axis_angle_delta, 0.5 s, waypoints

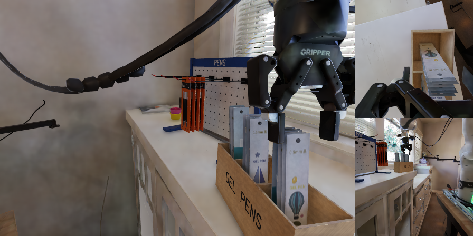R 435 -404 183, -10 -14 -99, -82 57 0, 70. Camera 163 -463 272, 66 70 -27, 73 -68 0

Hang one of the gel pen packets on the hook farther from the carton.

position: -0.9 -0.5 -0.6; rotation: -0.68 0.43 0.60 1.2
